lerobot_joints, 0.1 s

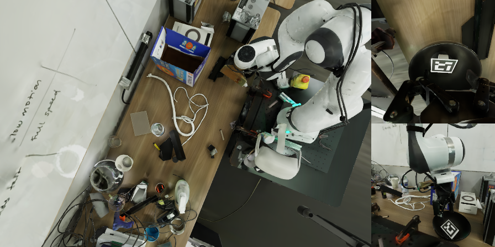R joints -45 24 12 -147 -76 163 145, 339 -181 91, -6 -20 -98, 97 -25 -1, 79. Camera 441 323 1407, 3 -7 -100, -91 -41 0
{"j1.pos": -44.9, "j2.pos": 23.9, "j3.pos": 12.0, "j4.pos": -147.4, "j5.pos": -76.3, "j6.pos": 162.9, "j7.pos": 145.0, "grip.pos": 90}

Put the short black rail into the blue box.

{"j1.pos": -40.0, "j2.pos": 17.5, "j3.pos": 17.7, "j4.pos": -149.9, "j5.pos": -73.8, "j6.pos": 154.7, "j7.pos": 146.6, "grip.pos": 100}
